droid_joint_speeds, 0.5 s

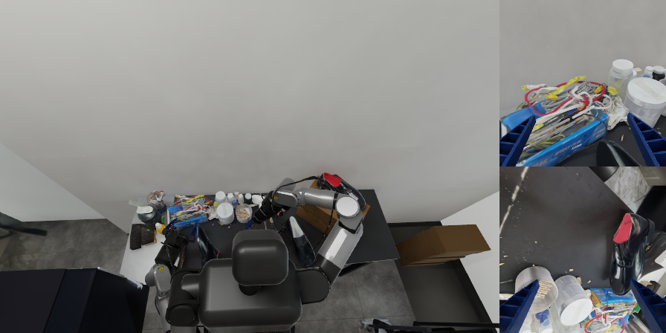R joints -105 -65 95 -109 52 -54 -75, 305 -39 228, -21 41 -89, -55 71 45, 101. L joints 29 9 30 -131 -98 -49 -31, 340 311 195, 92 -28 -26, -29 -96 0, 102. Camera -86 12 1352, 55 -3 -84, -4 -100 1

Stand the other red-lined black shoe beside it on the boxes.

[0.11, 0.25, -0.06, -0.02, 0.12, 0.13, 0.29, 0.00, 0.00, 0.00, 0.00, 0.00, 0.00, 0.00, 0.00, 0.00]
